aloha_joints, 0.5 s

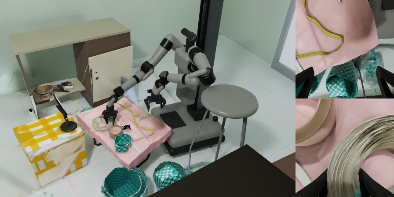R joints -40 -16 -21 -39 -37 39 -55, 594 32 23, 15 31 -94, 90 -43 1, 42. L joints -66 73 -77 -142 1 56 -59, 305 171 178, 1 -1 -100, -100 2 -1, 89. Camera 833 1501 1242, -28 -78 -56, -94 34 0
[-1.147, 1.283, -1.348, -2.477, 0.015, 0.974, -1.033, 0.99, -0.697, -0.272, -0.359, -0.686, -0.653, 0.686, -0.962, 0.46]

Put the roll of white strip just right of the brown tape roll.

[-1.149, 1.290, -1.344, -2.470, 0.014, 0.960, -1.040, 0.99, -0.708, -0.085, -0.615, -0.976, -0.373, 0.877, -0.963, 0.00]
